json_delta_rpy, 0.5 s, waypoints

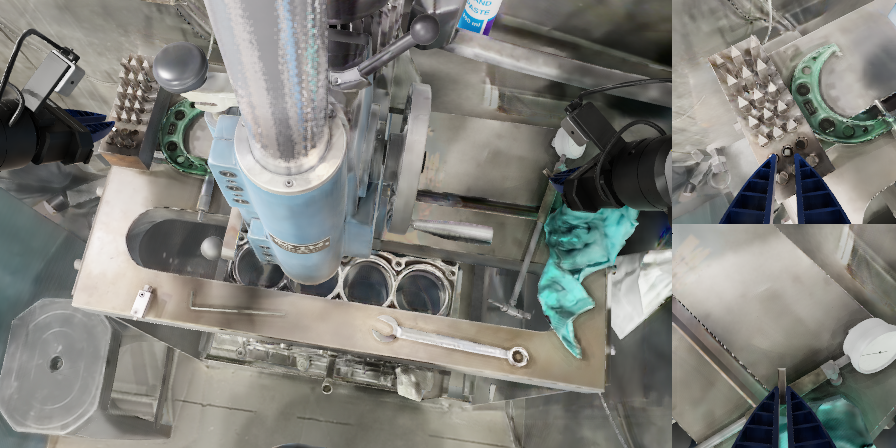R 544 -291 76, 31 31 -90, 71 -70 0, 5. L 513 399 111, 56 -30 -78, -47 -88 0, 13. Camera 164 -10 878, 31 5 -95, 16 -99 0

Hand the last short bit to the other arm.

{"right": {"position": {"x": -93.3, "y": 161.5, "z": -22.0}, "rotation": {"roll": 17.9, "pitch": -2.8, "yaw": 17.4}, "grip": 0.00}, "left": {"position": {"x": -0.1, "y": 0.1, "z": -0.1}, "grip": 0.12}}
